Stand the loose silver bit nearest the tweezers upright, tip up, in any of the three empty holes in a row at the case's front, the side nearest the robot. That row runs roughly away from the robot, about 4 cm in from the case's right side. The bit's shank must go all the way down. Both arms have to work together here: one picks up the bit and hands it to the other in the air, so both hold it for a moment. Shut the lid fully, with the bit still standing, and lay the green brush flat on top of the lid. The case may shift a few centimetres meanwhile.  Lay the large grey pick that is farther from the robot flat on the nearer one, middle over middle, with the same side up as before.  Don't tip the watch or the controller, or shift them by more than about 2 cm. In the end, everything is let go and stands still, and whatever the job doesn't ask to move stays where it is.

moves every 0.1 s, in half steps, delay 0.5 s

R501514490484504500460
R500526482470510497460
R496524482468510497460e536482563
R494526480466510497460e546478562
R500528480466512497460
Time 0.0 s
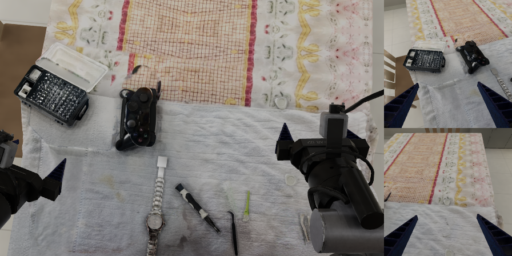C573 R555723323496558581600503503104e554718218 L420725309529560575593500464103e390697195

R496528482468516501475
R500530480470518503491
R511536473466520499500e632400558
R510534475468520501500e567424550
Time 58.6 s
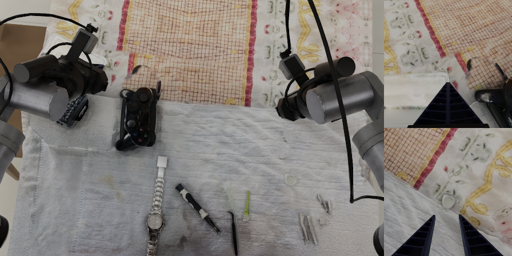C573 R553763347481592535588500548043e579674266 L440761370533573560588500452002e402689269

L500496504
L500496504
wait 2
L500496502504500498504
L500496500506500497500
L499490494515502492500
L497482494525502486500
L493482489531500483500
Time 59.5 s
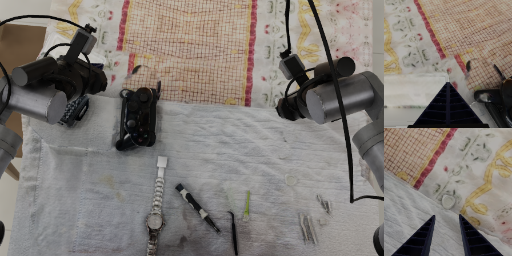C573 R553763347481592535588500548043e579674266 L440759370533572561588500452002e400689267

L493480487533498483500
L492482485530500481500
L491484485530500481500
L485486487517498490500
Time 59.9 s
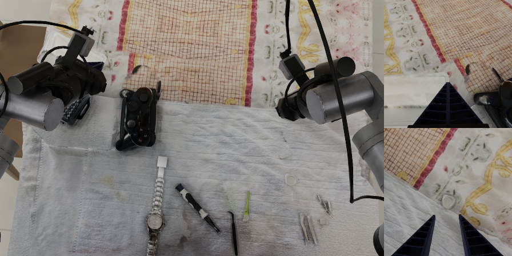C573 R553763347481592535588500548043e579674266 L441757370537565567587500451002e398691264

L483482486509496493500e491512467
L487482485
L492482485
L494488482
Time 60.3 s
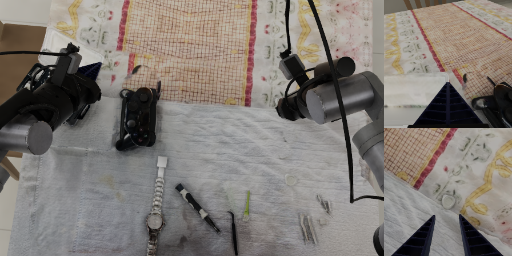C573 R553763347481592535588500548043e579674266 L440753368545544578587500450001e393695254

L492490483
L497496488
L499500494
hold
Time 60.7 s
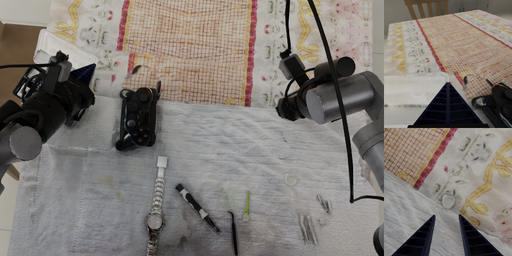C573 R553763347481592535588500548043e579674266 L438749366545537581588500452001e391697249

hold
hold
L502504502498500502500
L505508506496500502500
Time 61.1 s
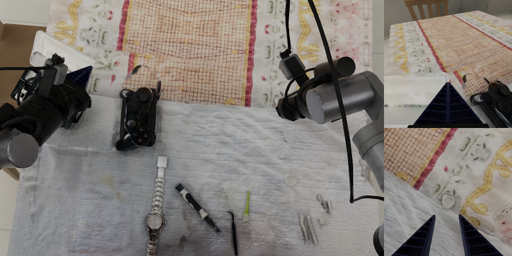C573 R553763347481592535588500548043e579674266 L436747364545537581587500451001e388694248

L505512512492500505500
L505518514489500507500
L507520513487500509500
L505520514485500509500
L505518514479500512500
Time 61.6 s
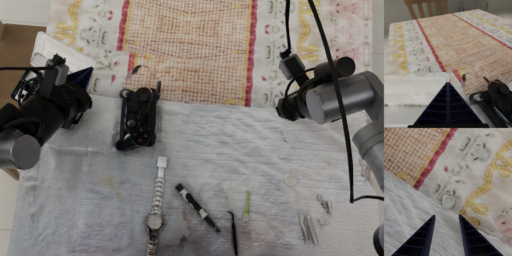C573 R553763347481592535588500548043e579674266 L437748363545538581587500451001e388694249

L506518516473498515500
L508516515471500515500
L507518513469500517500
L505510510483500510500
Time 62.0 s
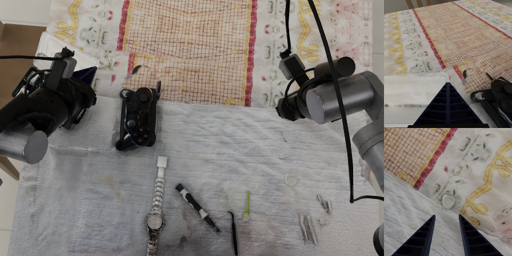C573 R553763347481592535588500548043e579674266 L438752366543548577587500451001e390693253

L505508508485500509500
L500520502477500512500
L505512506481500512500
L503512506481500510500
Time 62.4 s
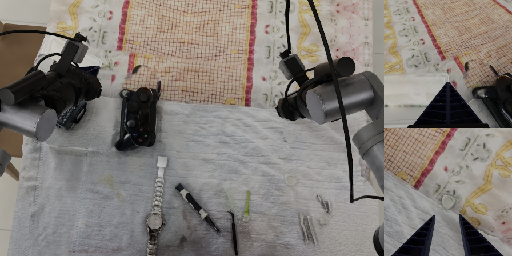C573 R553763347481592535588500548043e579674266 L439757368536567565587500452001e395691262

L502514504481500510500
L500512504481498510500
L500508502487500507500
L500508502492500505500
